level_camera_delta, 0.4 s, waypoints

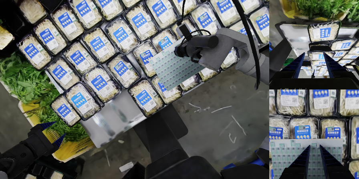R 226 722 139, -19 94 27, 83 1 56, 35. L -353 612 -260, 23 96 17, -57 0 82, 70. Camera 828, 0 99 -12, 100 0 0

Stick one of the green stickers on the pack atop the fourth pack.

R501505501500500500499 L499500500500500500499
